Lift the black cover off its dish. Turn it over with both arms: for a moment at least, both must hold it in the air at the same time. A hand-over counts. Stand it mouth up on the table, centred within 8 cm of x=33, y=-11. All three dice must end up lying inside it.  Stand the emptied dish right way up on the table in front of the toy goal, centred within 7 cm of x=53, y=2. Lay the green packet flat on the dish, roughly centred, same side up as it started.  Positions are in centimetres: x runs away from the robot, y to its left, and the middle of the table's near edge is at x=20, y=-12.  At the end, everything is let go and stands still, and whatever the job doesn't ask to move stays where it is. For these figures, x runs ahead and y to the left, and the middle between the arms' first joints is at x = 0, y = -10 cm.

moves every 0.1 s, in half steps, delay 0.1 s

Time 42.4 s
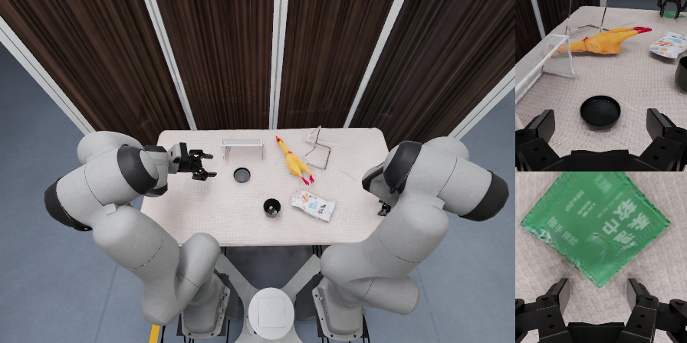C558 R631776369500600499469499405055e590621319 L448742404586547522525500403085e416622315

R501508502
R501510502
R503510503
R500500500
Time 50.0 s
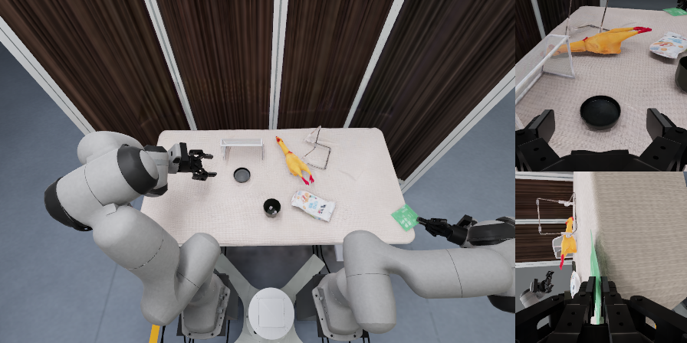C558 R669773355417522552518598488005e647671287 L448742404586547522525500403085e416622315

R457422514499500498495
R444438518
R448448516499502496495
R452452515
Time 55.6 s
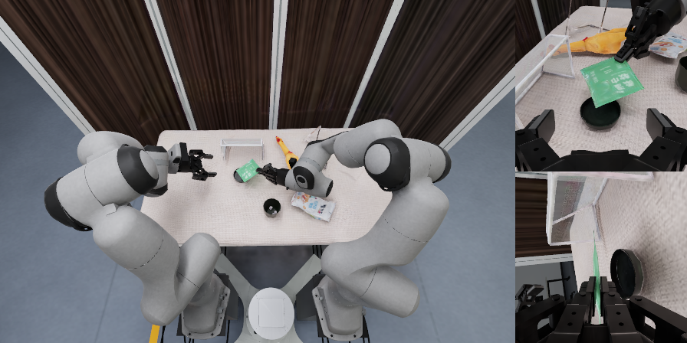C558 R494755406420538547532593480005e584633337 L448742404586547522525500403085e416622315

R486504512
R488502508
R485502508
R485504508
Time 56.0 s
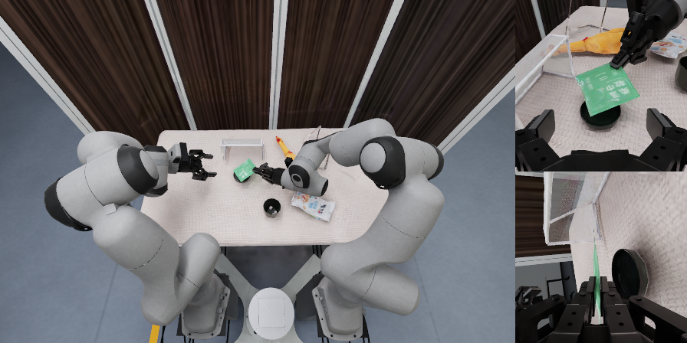C558 R490756408420538547532593480005e582635340 L448742404586547522525500403085e416622315

R487504509
R487504509
R491502508
R495500504
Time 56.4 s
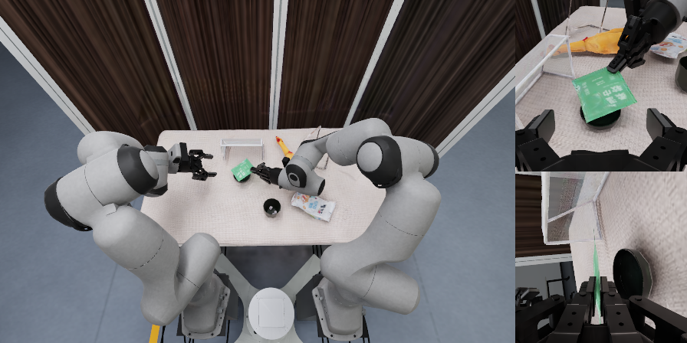C558 R487757409420538547532593480005e581636341 L448742404586547522525500403085e416622315

R501498504
R501498504
hold
hold
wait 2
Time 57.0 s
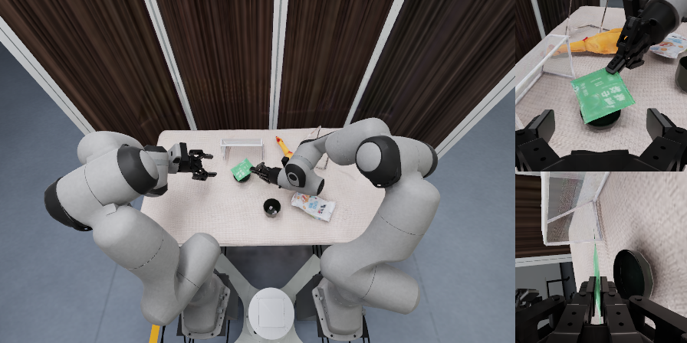C558 R487757409421538548532593480005e580637342 L448742404586547522525500403085e416622315

hold
R497510500
R494520500
R490530501
R490532504
R491528505
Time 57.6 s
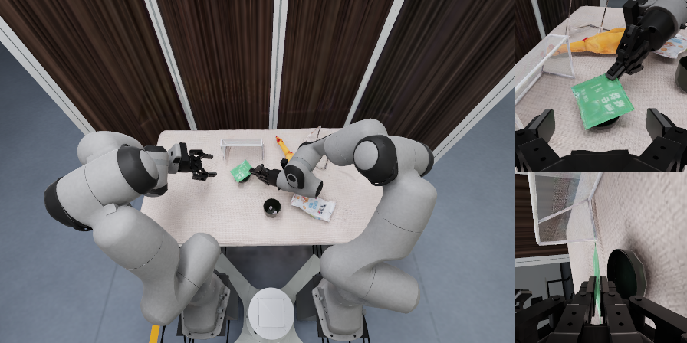C558 R486762409421538548532593480004e580640344 L448742404586547522525500403085e416622315

R491526502
R494514502499498498540
R497504503499498498540
R501500502499498498540
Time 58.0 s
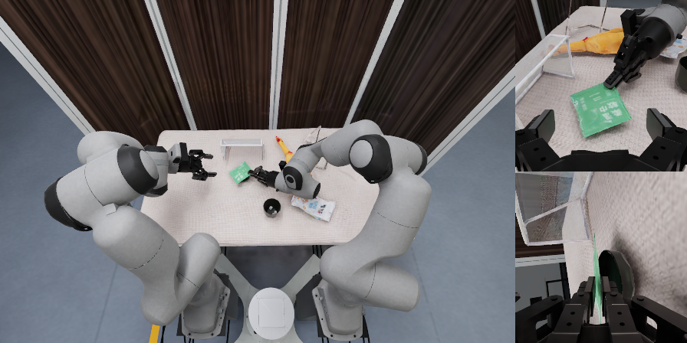C558 R485765410421538547533592480016e579642347 L448742404586547522525500403085e416622315

R499498498500500500540
R497500497500500500540
R499500498500500500534
R500500500500500500525
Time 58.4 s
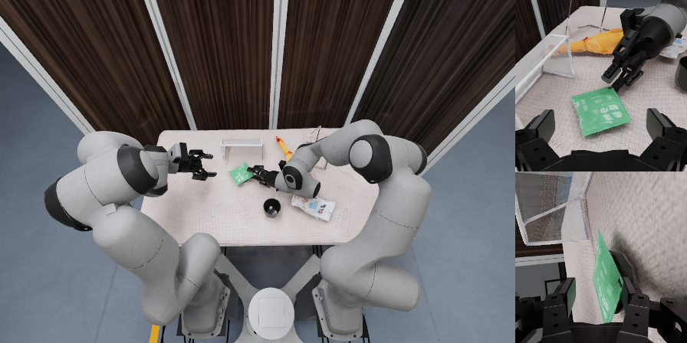C558 R485765409421538547533592480052e579642347 L448742404586547522525500403085e416622315

R501500502500500500516
R500500500500500500507
hold
R512498492
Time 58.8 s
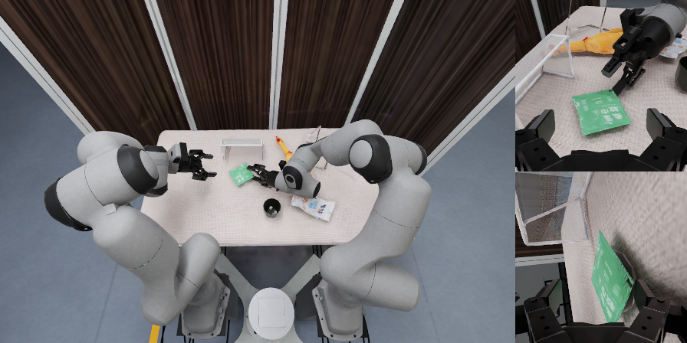C558 R485765410421538547533592480068e579642346 L448742404586547522525500403085e416622315

R524496485
R540480476
R547466472
R543432473
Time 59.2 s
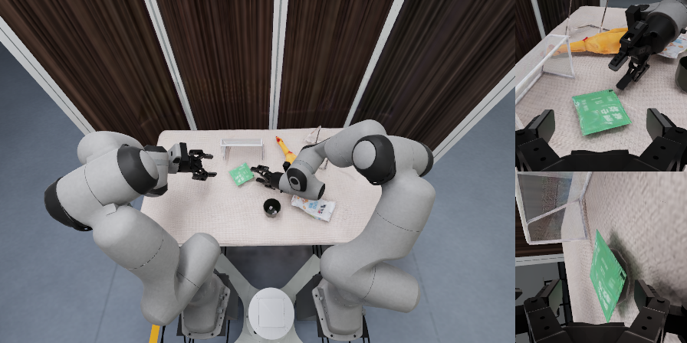C558 R492762406421539547533592480068e579636340 L448742404586547522525500403085e416622315

R533408477
R522412483
R518436484
R511476491
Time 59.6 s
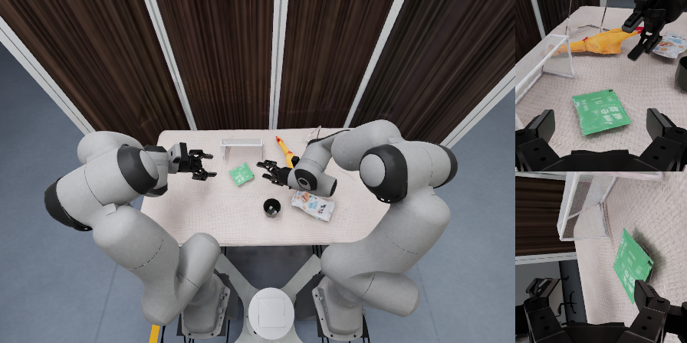C558 R497747403421539547533592480068e577624327 L448742404586547522525500403085e416622315

R506496495
hold
hold
hold
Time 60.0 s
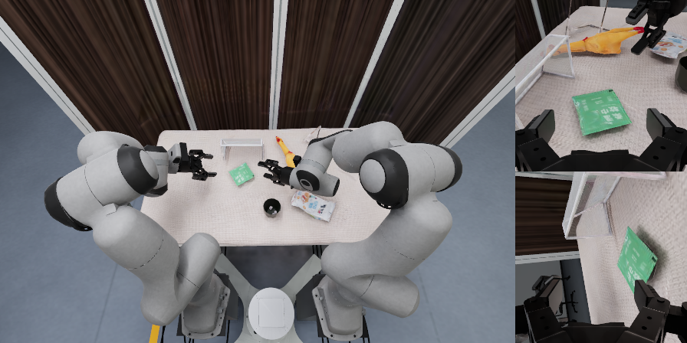C558 R498745402421538547533592480068e576621323 L448742404586547522525500403085e416622315

hold
hold
hold
hold
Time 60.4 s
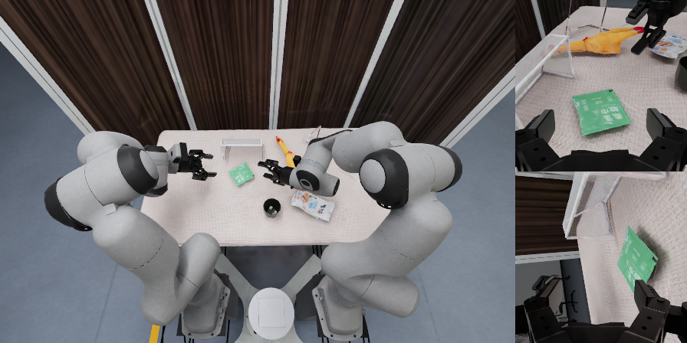C558 R498745402421538547533592480068e576621323 L448742404586547522525500403085e416622315

hold
hold
hold
hold
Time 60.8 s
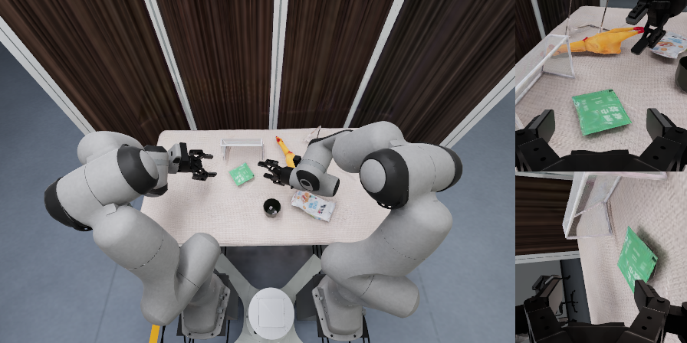C558 R498745402421538547533592480068e576621324 L448742404586547522525500403085e416622315

hold
hold
hold
hold
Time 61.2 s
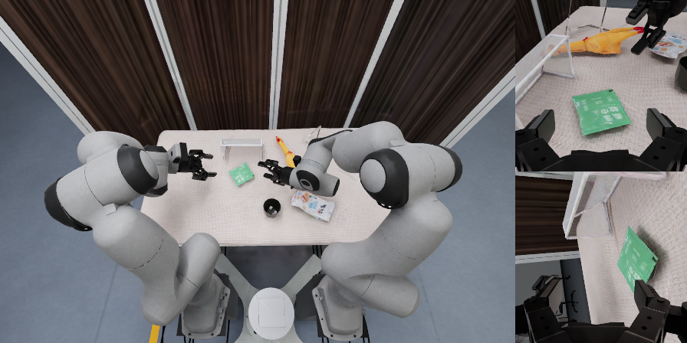C558 R498745402421538547533592480068e576621324 L448742404586547522525500403085e416622315

done
